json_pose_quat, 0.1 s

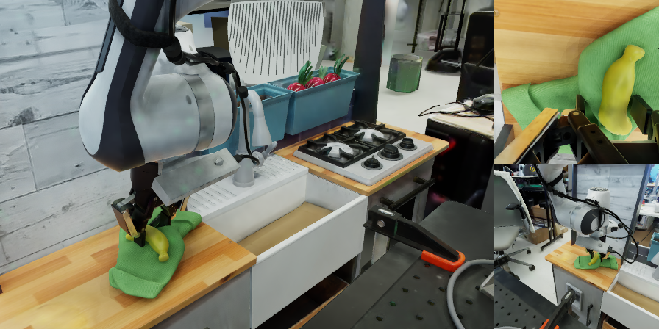R 700 -22 37, 19 2 -98, -9 100 0, 47. Camera 150 290 459, 65 -62 -43, -69 -72 0
{"arm": {"position": [0.700, -0.022, 0.037], "rotation": [0.094, -0.045, 0.995, 0.005], "gripper": 0.047}}

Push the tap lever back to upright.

{"arm": {"position": [0.701, -0.024, 0.037], "rotation": [0.094, -0.036, 0.995, -0.003]}}
